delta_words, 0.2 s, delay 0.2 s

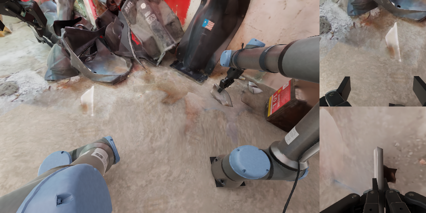R 408 684 591, -30 93 -22, 80 37 47, 7. L -400 236 418, -28 93 24, 96 25 14, 87. Camera 749, 2 83 56, 100 -3 0

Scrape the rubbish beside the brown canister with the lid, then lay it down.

R right 22 down 1 away 13 ccw 2 close 7 L tipaway 0 open 1
